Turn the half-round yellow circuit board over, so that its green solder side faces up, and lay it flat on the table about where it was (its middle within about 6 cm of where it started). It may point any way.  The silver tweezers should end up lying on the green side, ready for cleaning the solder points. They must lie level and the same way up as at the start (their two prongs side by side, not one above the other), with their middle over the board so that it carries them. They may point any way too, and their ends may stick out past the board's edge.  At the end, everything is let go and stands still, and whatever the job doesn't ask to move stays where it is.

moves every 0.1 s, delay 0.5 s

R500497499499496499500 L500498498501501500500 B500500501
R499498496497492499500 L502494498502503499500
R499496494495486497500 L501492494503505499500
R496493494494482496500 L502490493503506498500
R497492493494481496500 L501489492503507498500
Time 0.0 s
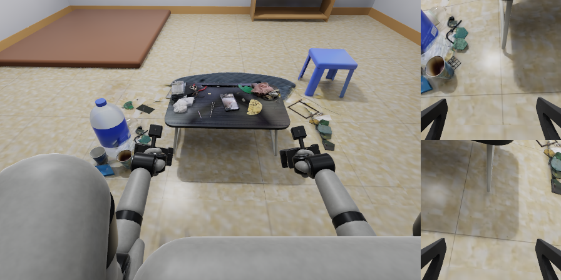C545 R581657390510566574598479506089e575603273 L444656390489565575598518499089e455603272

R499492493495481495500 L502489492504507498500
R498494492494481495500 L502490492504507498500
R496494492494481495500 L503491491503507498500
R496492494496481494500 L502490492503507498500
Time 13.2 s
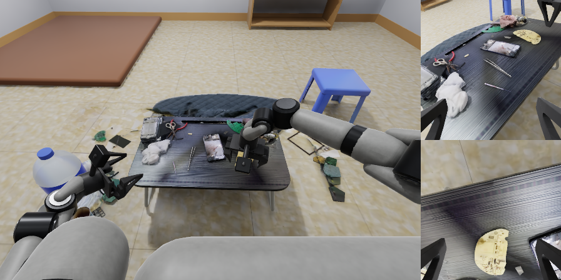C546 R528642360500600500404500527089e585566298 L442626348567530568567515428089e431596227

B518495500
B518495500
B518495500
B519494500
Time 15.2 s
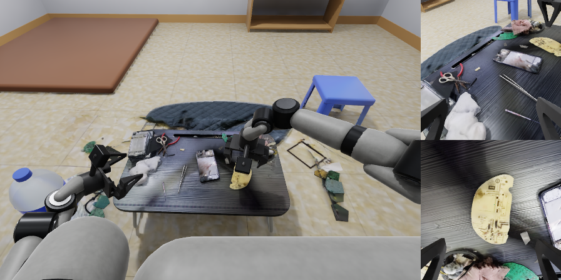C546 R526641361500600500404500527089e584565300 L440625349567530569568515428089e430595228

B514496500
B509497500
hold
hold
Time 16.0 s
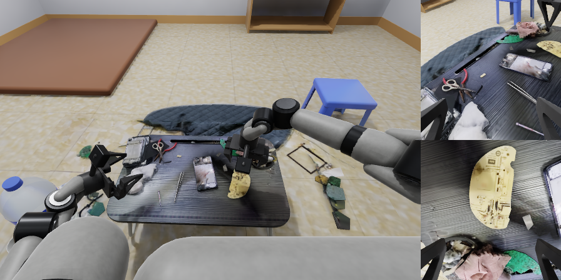C545 R527639360500600500403500526089e585563299 L441623348566530569568515428089e431593227

R498528495
R497529493
R495524494
R495518496
R495512497
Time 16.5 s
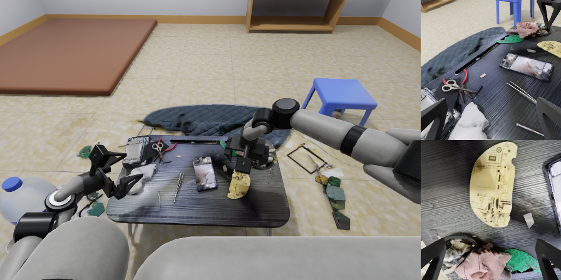C545 R527641361500600501403500526089e585563299 L441623348566530569568515428089e431593227

R497510498
R497509499
R498509498
R497508498
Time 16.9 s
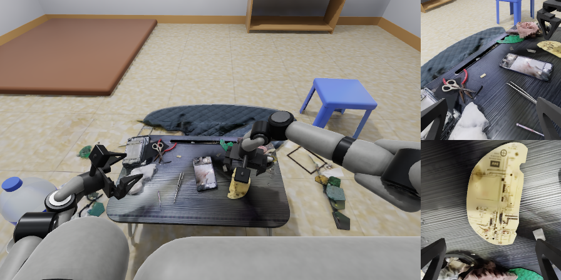C545 R527651360501600501404500527089e582568298 L441623348566530569568515428089e431593227

R497508499500500500500
R497508499
R498507499
R498504500
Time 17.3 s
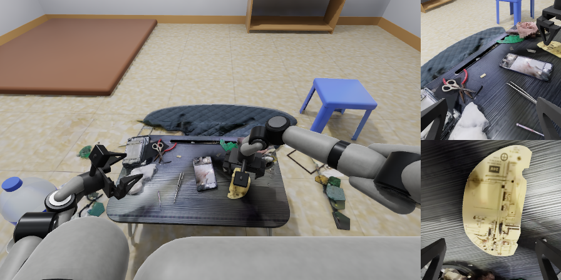C545 R527655359501600500404501526089e580569298 L441623348566530569568515428089e431593227

hold
R498499501
R498499501
hold
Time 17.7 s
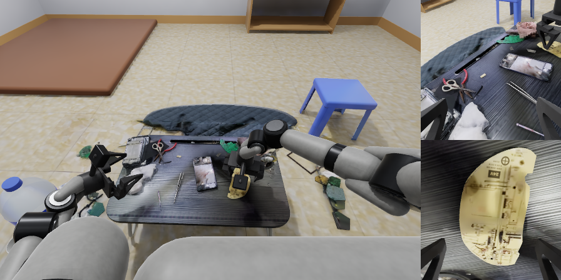C545 R527658359501600500403501526089e579571298 L441623348566530569568515428089e431593227

hold
hold
hold
R499502499
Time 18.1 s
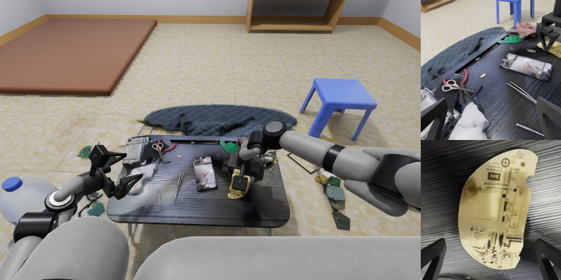C545 R527659359501600500404501526089e578571298 L441623348566530569568515428089e431593227

R499504499
R498505499
R499504500
R499504500
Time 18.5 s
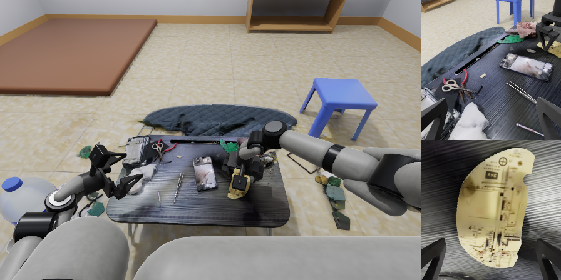C545 R526658359501600500403501526089e578571298 L441623348566530569568515428089e431593227

R500504500
R500504500
R500504500
R499504500
